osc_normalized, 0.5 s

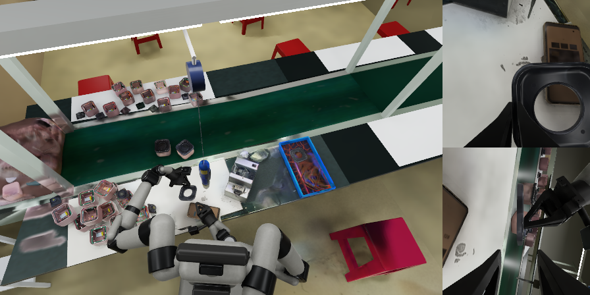R 282 106 119, 70 66 -28, 17 23 96, 35. L 399 177 97, -15 -69 -71, -99 5 15, 5. Camera -82 -20 1304, 51 3 -86, 8 -100 2

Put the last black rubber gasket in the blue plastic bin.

[0.000, 0.000, 0.000, 0.000, 0.000, 0.000, 0.20, -0.008, 0.004, -0.002, 0.001, 0.005, 0.001, 1.00]
